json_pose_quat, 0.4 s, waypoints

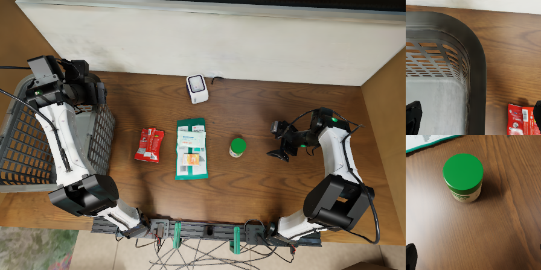R 335 -235 165, 16 62 -76, 97 -24 0, 97. L 422 428 315, 63 6 -77, 10 -100 0, 88. Camera 26 36 908, 40 0 -92, 6 -100 2
{"right": {"position": [0.335, -0.235, 0.165], "rotation": [0.211, -0.740, -0.578, -0.271], "gripper": 0.097}, "left": {"position": [0.422, 0.428, 0.315], "rotation": [0.018, -0.940, -0.044, -0.337], "gripper": 0.088}}

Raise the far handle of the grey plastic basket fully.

{"right": {"position": [0.336, -0.235, 0.164], "rotation": [0.211, -0.744, -0.577, -0.264]}, "left": {"position": [0.434, 0.430, 0.298], "rotation": [0.019, -0.941, -0.046, -0.334], "gripper": 0.074}}
